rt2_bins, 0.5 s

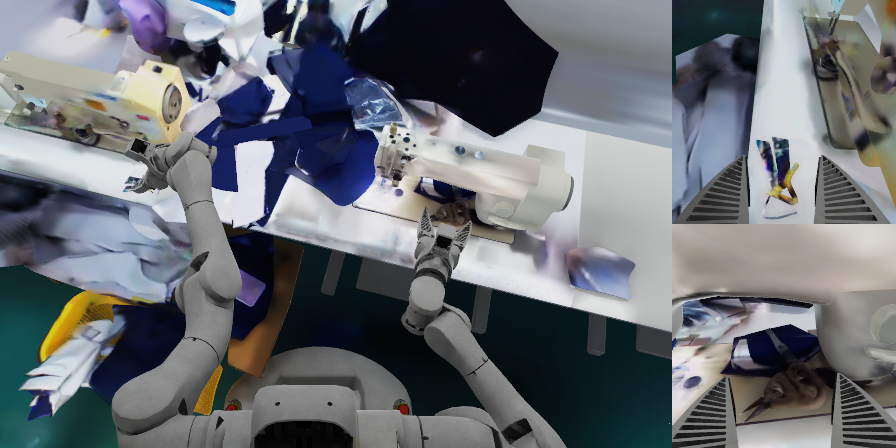R 561 -325 69, 84 -31 -44, -34 -94 1, 104. L 696 475 45, 26 61 -75, 95 -28 10, 73. Camera -47 -30 1289, 44 -1 -90, 0 -100 1

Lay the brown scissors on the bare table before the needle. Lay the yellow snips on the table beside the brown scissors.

0 130 119 126 128 126 118 31 128 128 127 128 128 128 98
